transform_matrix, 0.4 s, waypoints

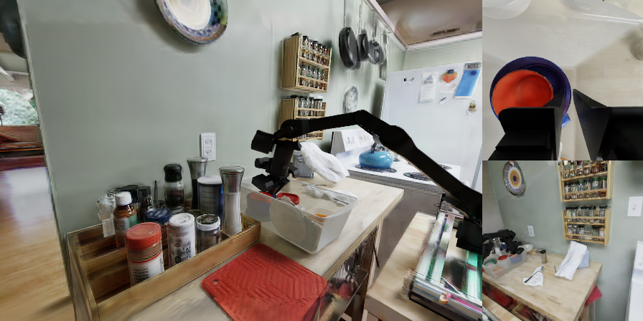R 480 235 60, 31 -9 -94, 1 -99 10, 13. Camera 41 760 317, 74 -64 -20, -65 -76 1
matrix: 0.949 0.006 0.314 0.480 0.037 -0.995 -0.094 0.235 0.312 0.101 -0.945 0.060; gripper: 0.013

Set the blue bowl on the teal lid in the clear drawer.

matrix: 0.947 0.015 0.322 0.477 0.038 -0.997 -0.066 0.235 0.320 0.075 -0.944 0.076
